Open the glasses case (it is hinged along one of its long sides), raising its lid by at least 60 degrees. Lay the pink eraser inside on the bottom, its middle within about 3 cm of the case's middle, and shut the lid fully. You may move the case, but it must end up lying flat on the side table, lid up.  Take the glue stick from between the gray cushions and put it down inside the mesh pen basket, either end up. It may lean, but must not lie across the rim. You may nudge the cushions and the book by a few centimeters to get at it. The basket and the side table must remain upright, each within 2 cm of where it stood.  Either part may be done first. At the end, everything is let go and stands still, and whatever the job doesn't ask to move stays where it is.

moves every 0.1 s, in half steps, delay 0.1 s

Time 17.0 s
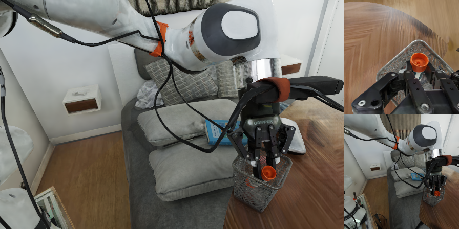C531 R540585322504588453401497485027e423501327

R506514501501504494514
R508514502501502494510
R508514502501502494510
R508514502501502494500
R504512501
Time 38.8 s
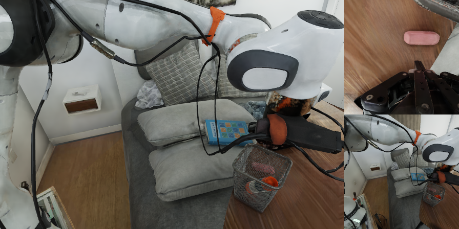C531 R559598357504597525405496530000e439514344

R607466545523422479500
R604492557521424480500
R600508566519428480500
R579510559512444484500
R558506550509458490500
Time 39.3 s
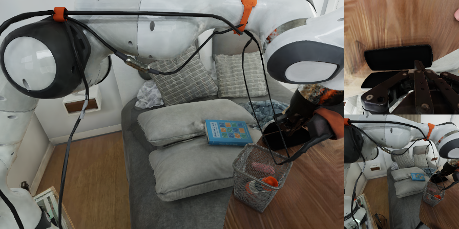C531 R574591365503591542401509487000e452525339

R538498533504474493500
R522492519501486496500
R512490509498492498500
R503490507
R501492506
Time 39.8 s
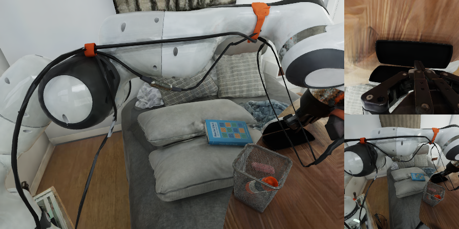C531 R580593369501590544404514475000e460537337

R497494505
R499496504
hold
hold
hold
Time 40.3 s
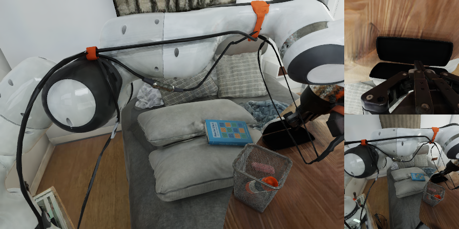C531 R580592370500590544405514472000e461539337

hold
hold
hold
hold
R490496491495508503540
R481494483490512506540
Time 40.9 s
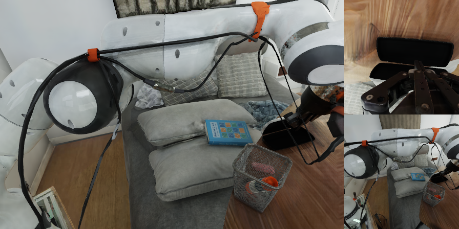C531 R580592370500590544405513473001e461538337

R457488463475528511540
R432482449464542514540
R409478440453554518540
R395474437448560519540
R388488435446564520534
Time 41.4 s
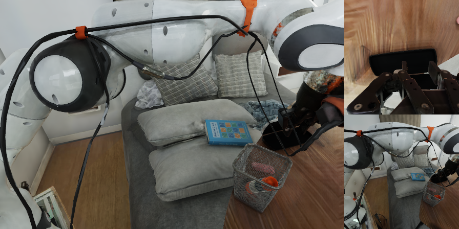C531 R575590362500597526400502492045e456532342

R386506433446566520524
R393536430450560519515
R399558432455554518505
R417580442470538514500
R437590455482524508500
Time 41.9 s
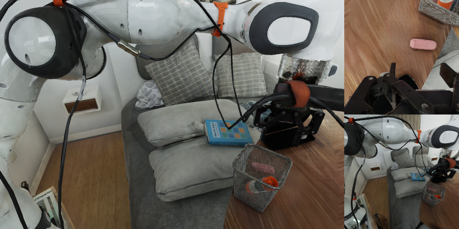C531 R559592351492600495405494530074e446522350

R456582469491512502500
R466570478494504499500
R474552486
R478540491e479474493
R481526496e480476489
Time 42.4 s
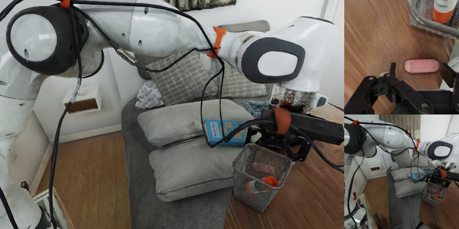C531 R554606346487599490408492538074e445522353

R482518498
R484512500
R484512500
R486512499
R486510499
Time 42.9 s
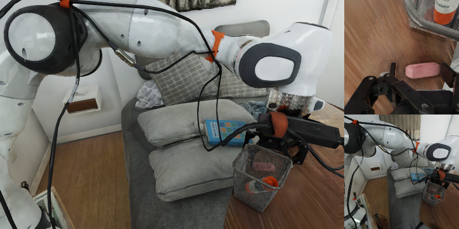C531 R554608346488599489408493538074e444521353

R488510497
R488508497
R488508497
R488508497
R490508498
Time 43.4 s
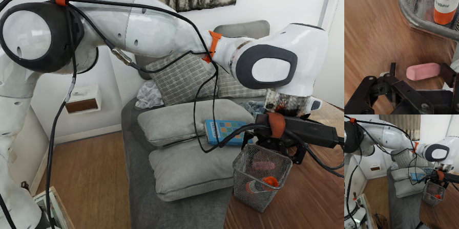C531 R553608346490599489407494537074e443519352

R493504496
hold
hold
hold
hold
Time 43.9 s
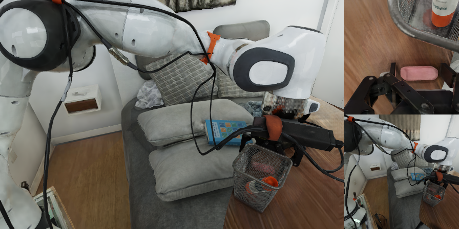C531 R552609345490599489407494537074e442518352

hold
R502502502
R501502506500498502500
R501502506500498502460
R501502506500498502460
R499504506500498502460
R497508505502498502460
R497510505502498502460
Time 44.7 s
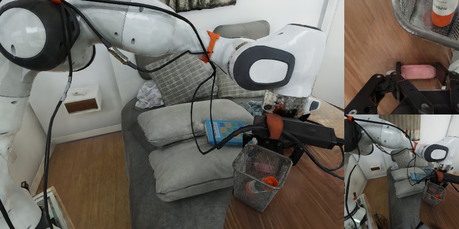C531 R553608345490599489407495537059e442518351

R497510505502498502460
R497510505502498502460
R497510505
R497510505
R497510505
R497510505
R497494505
R497478503
R506454512502494502490
R514430520504490501490
R542414538513474495490
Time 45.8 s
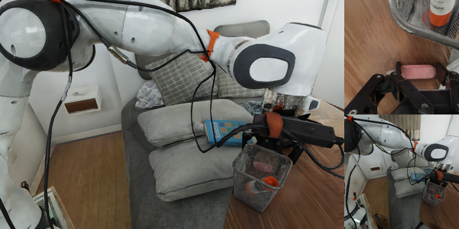C531 R552607346489599489407494536059e442518351

R566410552523460489490
R585426560532446485490
R596444565539438482490
R602466566541434481490
R610482568539432480490
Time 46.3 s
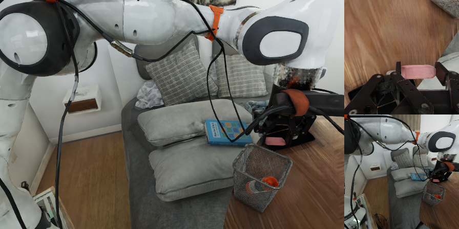C531 R563593357498600504401498510059e445520348

R607496563535438481490
R601502560531442482490
R580504547522454486490
R561504537515466489490
R541502526508478492490
